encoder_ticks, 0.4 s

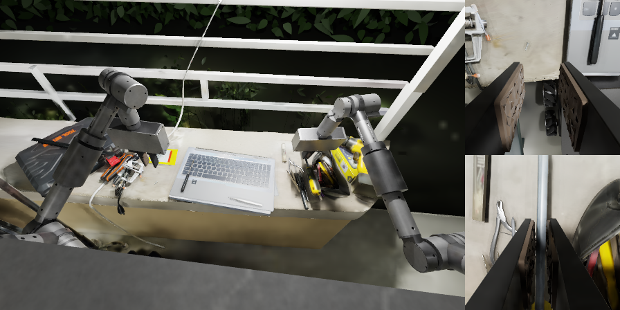R joints 134 -105 -79 -68 4 91 5, 643 -210 62, 24 4 -97, 16 -99 0, 7. L joints 57 109 -85 -101 -11 125 -29, 480 319 150, 0 0 -100, -6 -100 0, 24. Torso joints 28. Base. Head 7 51. Camera 85 9 722, 62 7 -78, 12 -99 0
3577,857,1154,1275,2096,3085,2110,7,2699,3283,1079,897,1926,3469,1715,24,28,0,0,2048,2127,2634

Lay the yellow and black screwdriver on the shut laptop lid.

3607,835,1130,1258,2102,3122,2089,0,2699,3283,1079,897,1926,3469,1715,24,28,0,0,2048,2126,2633
